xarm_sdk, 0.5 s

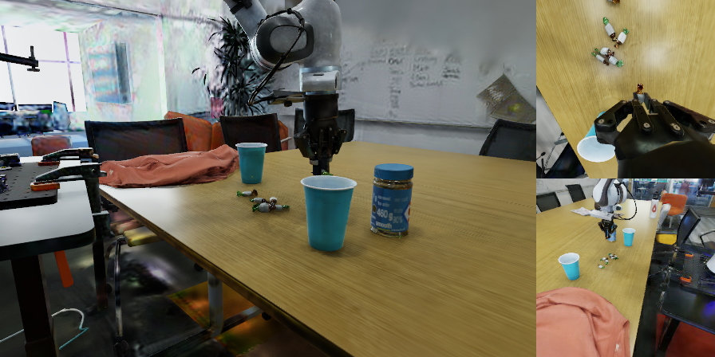R 655 -161 105, 4 -1 -100, 100 3 4, 18. Camera 158 -759 267, 50 83 -23, 86 -51 0
arm.set_servo_cartesian([655.3, -160.6, 105.2, 177.9, 0.6, 91.7])
arm.set_gripper_position(180)

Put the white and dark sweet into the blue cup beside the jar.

arm.set_servo_cartesian([602.3, -212.1, 147.7, 180.1, -0.2, 95.6])
arm.set_gripper_position(0)
